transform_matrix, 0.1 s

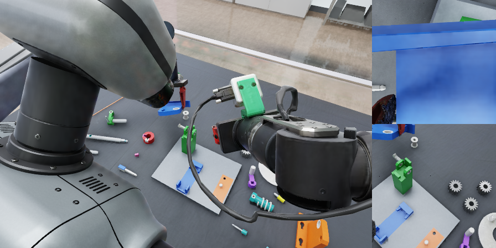R 297 -148 371, 64 44 -63, 65 -75 13, 84. L 450 113 169, -34 -32 -89, 31 -93 21, 67. Camera 4 -197 696, 57 33 -76, 50 -87 0
right matrix: 0.417 0.645 0.640 0.297 0.486 -0.753 0.443 -0.148 0.768 0.127 -0.628 0.371; gripper: 0.084
left matrix: 0.887 0.313 -0.340 0.450 0.206 -0.926 -0.316 0.113 -0.414 0.211 -0.886 0.169; gripper: 0.067

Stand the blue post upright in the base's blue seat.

right matrix: 0.334 0.781 0.528 0.321 0.564 -0.614 0.551 -0.113 0.755 0.114 -0.646 0.320
left matrix: 0.772 0.488 -0.407 0.428 0.288 -0.840 -0.461 0.059 -0.567 0.238 -0.789 0.203; gripper: 0.026
